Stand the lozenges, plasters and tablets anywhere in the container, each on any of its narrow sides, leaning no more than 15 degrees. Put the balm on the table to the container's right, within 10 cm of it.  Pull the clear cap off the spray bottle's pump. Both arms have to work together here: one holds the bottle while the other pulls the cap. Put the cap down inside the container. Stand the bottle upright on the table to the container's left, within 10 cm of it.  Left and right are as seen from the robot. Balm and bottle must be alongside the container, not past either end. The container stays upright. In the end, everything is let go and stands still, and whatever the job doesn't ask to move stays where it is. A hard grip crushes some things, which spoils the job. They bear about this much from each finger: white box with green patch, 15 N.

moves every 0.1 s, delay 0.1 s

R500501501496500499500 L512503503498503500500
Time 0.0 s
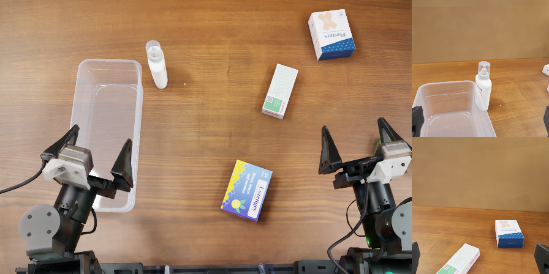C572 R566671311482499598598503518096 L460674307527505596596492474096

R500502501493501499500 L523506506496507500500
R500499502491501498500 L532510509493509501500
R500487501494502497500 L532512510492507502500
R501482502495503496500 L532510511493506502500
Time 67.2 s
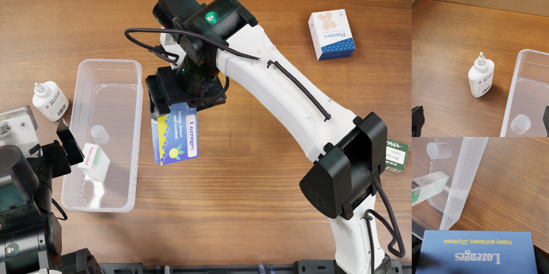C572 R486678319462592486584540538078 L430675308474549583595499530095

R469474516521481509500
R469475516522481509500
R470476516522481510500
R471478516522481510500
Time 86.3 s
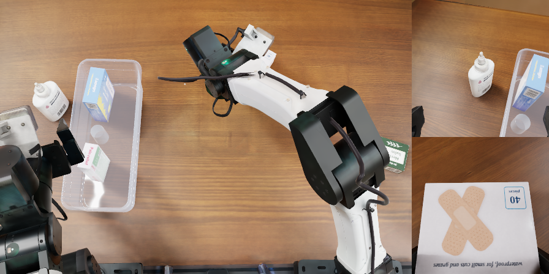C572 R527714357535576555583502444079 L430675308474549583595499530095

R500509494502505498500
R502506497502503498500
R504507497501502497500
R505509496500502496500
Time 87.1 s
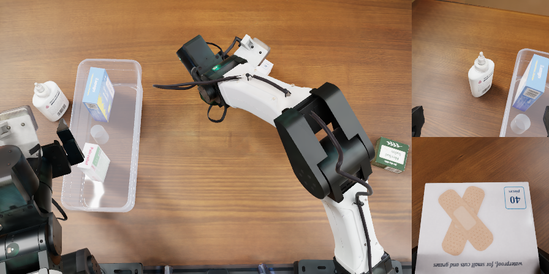C572 R526719357537576554580503441079 L430675308474549583595499530095

R507507493499500496500
R506505493499500496500
R507506493499500496500
R507506492499500495500
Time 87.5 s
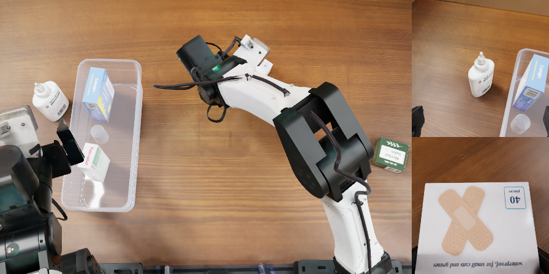C572 R526720357537576554580504440079 L430675308474549583595499530095

R507506492499500495500
R506505493499500496500
R504503495499500497500
R502501498
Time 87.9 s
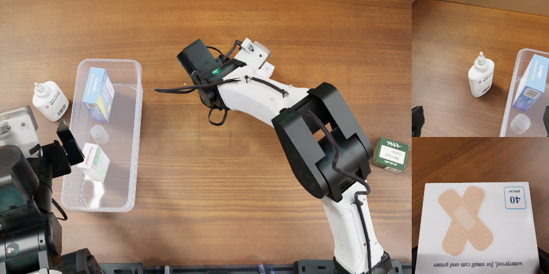C572 R527721355539575554580501440079 L430675308474549583595499530095

R502501498
R501501498
R501501498
hold
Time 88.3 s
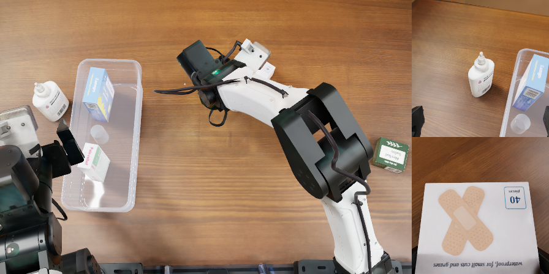C572 R527721355540574554580501440079 L430675308474549583595499530095

hold
R501501499499500500517
R500500500500500500517
R500500500500500500510
hold
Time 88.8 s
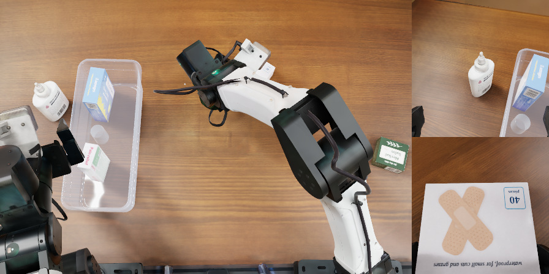C572 R527721355540574554580501440094 L430675308474549583595499530095

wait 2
R498486503502500502500 L506501502500502500500
R495471506504500503500 L513502505500503499500
R492457511506500505500 L517503506500504499500
R490452515508500506500 L511504505
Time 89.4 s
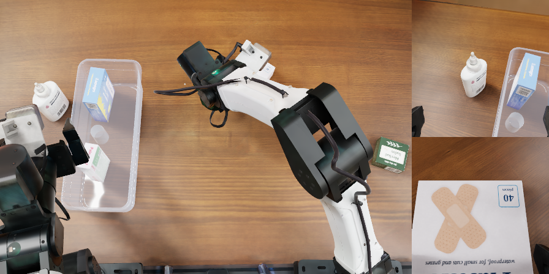C572 R529721353542575551580496440094 L435675309480549585597499524095

R487446517510500508500 L517506508500503498500
R489447515509499508500 L526510511500506498500
R491453512508499507500 L528512511499506497500
R496463509506498506500 L529513511499507497500
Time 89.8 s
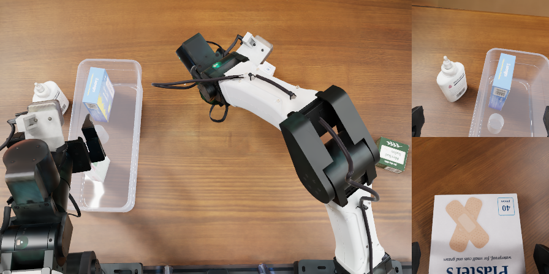C572 R528713355540574554580500440094 L444677313489549587599498513095

R500472507505497506500 L530513512500508497500
R504479503503496505500 L533514512499509497500
R506482502502495506500 L535516511499510498500
R509483504502495506500 L536515512499510498500
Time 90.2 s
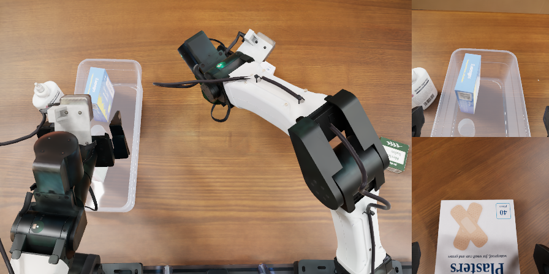C572 R528711354538574556582502442094 L455679317501548588600496501095

R510481507502496507500 L535516511499510499500
R511481508503496507500 L535516512499510499500
R510481508503495507500 L535517511499511499500
R510482507503495506500 L535517511499511500500
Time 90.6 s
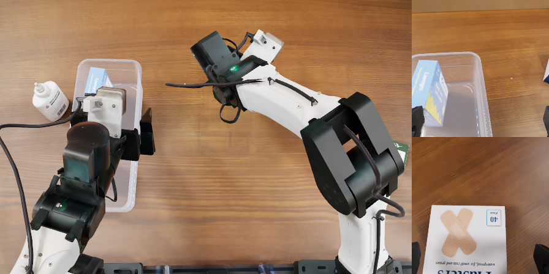C572 R532710354534575557583504445094 L468683322514547587599495486095

R510482506503495506500 L538516510500512500500
R511482506503495506500 L540516510499513501500
R511482506503495506500 L539515509499513501500
R515481505504494506500 L540512511500513501500
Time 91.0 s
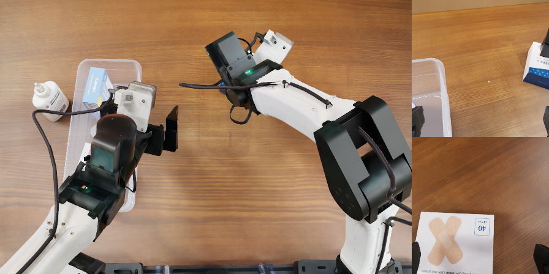C572 R536710355531575558585506447094 L480688326525547584596495474095

R519480503505492506500 L543506514502513501500
R522480502505491505500 L544502516503513501500
R525476495506488504500 L544499517504513501500
R527473489507485503500 L544500517504513500500
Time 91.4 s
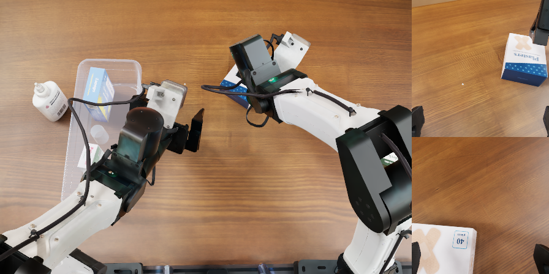C572 R543709354526574562587510452094 L493694329535548580592496461095

R529470484508483502500 L544501517503513500500
R522466481509482500500 L543504517503513501500
R514466475508481498500 L541505518503513501500
R508465473509481498500 L540506517504513501500
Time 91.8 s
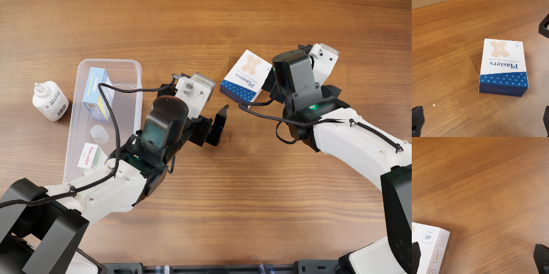C572 R554702345517569570593513465094 L507698335546548575586498449095

R504469482508485499500 L531504513503510500500
R502469482508485498500 L523507511503507500500
R501469478508485497500 L518510513502504499500
R502465471510484497500 L516516514502502499500
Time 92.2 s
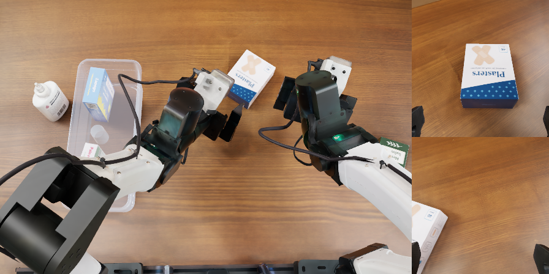C572 R556696337510565576597512477094 L513701338550547572582499443095

R501470479508487498500 L513513511
R501472478508487497500 L509505507
R503474474507486496500 L507497506
R504470470508485496500 L507493506502501499500
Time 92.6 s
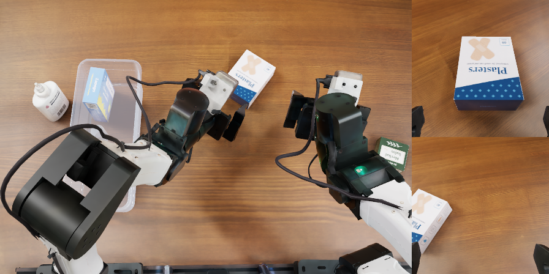C572 R558688328504559581599509489094 L515707340551548572582499443095

R501471478508487497500 L507494506
R502477483507488497500 L507494505
R505484484505489497500 L506495504
R506486485504490497500 L505498503
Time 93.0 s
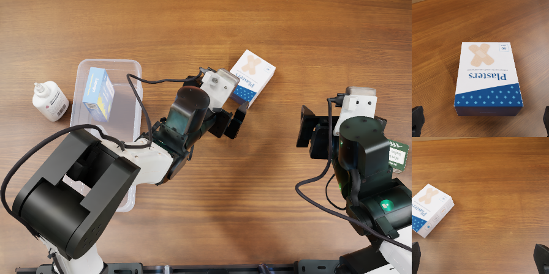C572 R561681320499554584600505499094 L516705341551546572582499443095

R503486488504490498500 L503500501
R501488491504490499500
R499489493504491500500
R498490493504491500500
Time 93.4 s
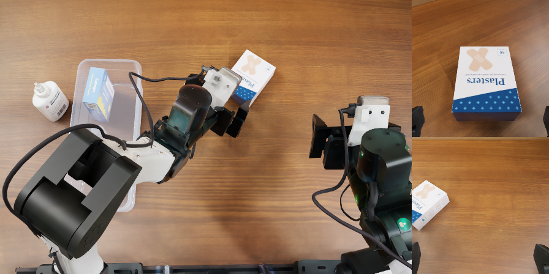C572 R565678316497552585600501503094 L517705341552546572582499442095

R498491493503492500500
R498491493503492500500
R498490493503493500500
R497490496504493500500
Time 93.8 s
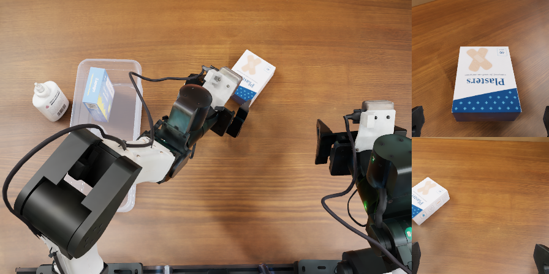C572 R566678314495553585600500506094 L517705341552546572582499442095

R496490498504494501500
R495491499504495501500
R495492500503496501500
R495492500503496501500
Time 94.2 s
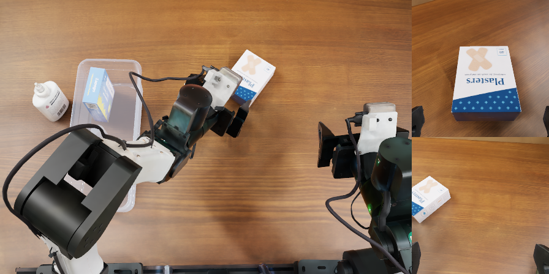C572 R566677313493552585600499508094 L517705341552546572581499442095

R495492500503496501500
R496493500503497501500
R498494500502498501500
R499496501
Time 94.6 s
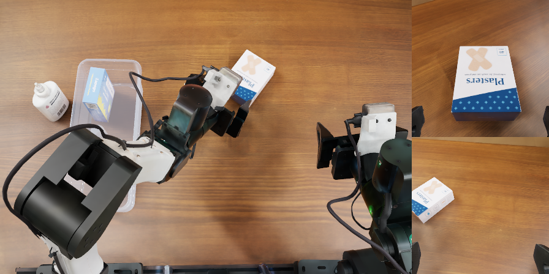C572 R565676313490551586599500511094 L517705341552546572581499442095

R500497501
R500497501
R500497501
R500497501
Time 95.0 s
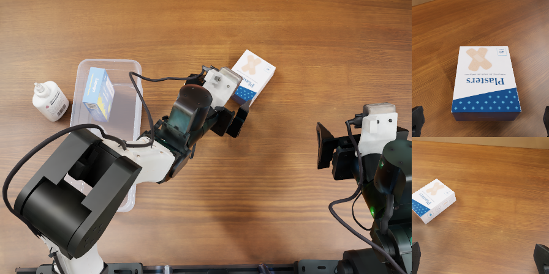C572 R565676313490550586599500512094 L517705341552546572581499442095

R500497501
R500497501
R501497501
R501497501
R500497500
R500497500
R500497500
R500497500
R500497500
R499497500
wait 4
L504509504
L509518507501499499500
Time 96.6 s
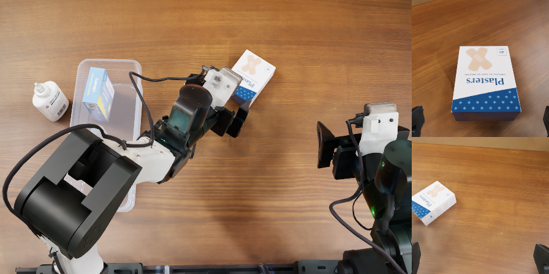C572 R565675313489549586599500512094 L517705341552546572581499442095

L512525510
L511527510
L508521512
L506517513
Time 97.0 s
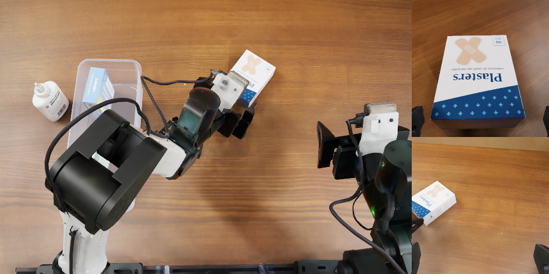C572 R565675313489549586599500512094 L522715343553547571580499441095

L504512511501497499500
L503509510501497499500
L501504507501497499500
L499500505501497499500
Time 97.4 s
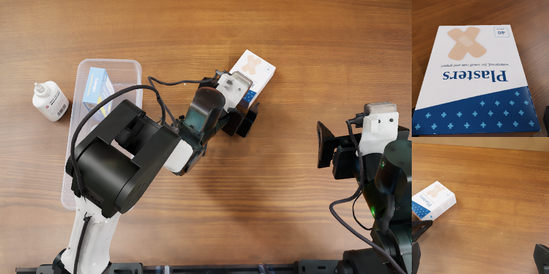C572 R565675313489549586599500512094 L524720346553547571580499440095

L498497504501497499495
L498497504501497499495
L497497503501497498491
L497498503501497499491
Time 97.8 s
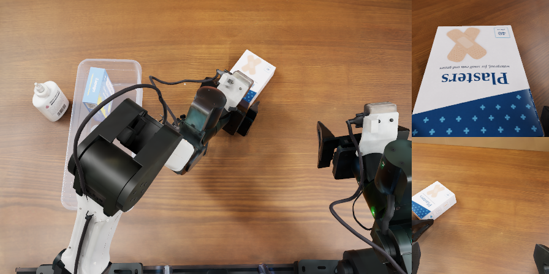C572 R565675313489549586599500512094 L524720347553547571580500441089

L497499502501497499491
L497501501500498500491
L498501500500499500491
L499501499500500500491
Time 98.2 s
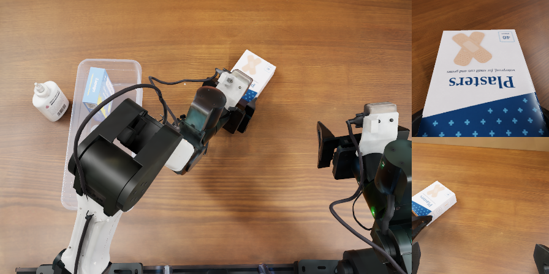C572 R565675313489549586599500512094 L524719347552545573582500442080

L499501499500500500495
L499501499500500500495
L503480504503500498495
L507458510506500496506
